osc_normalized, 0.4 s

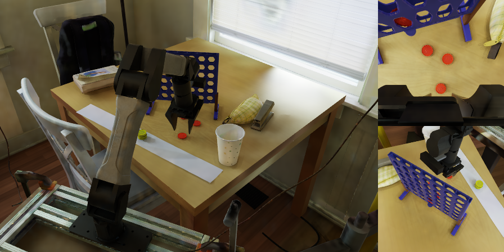R 456 1 38, 25 0 -97, 0 -100 0, 53. Camera -405 -364 726, 75 30 -59, 37 -93 0

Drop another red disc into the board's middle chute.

[0.007, 0.006, -0.029, 0.000, 0.000, 0.000, -0.43]
